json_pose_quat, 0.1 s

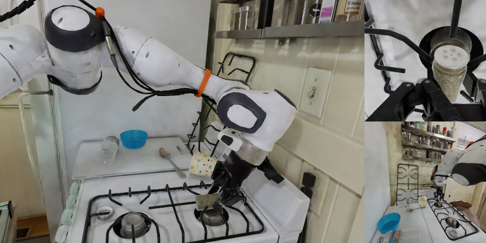R 621 -67 29, -29 27 -92, -23 -95 -21, 42. Camera 248 -533 458, 45 83 -32, 89 -46 5
{"arm": {"position": [0.621, -0.067, 0.029], "rotation": [0.122, -0.974, 0.097, 0.163], "gripper": 0.042}}

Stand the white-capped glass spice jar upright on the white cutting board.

{"arm": {"position": [0.620, -0.065, 0.043], "rotation": [0.122, -0.975, 0.091, 0.163], "gripper": 0.002}}
